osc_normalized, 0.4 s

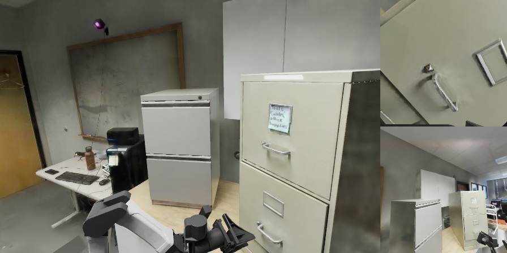R 338 -382 222, 85 -53 -2, -26 -45 85, 60. Camera -272 -566 779, 82 53 -23, 53 -84 -5

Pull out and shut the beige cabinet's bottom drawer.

[0.202, -0.136, -0.002, -0.003, -0.002, 0.007, -0.62]
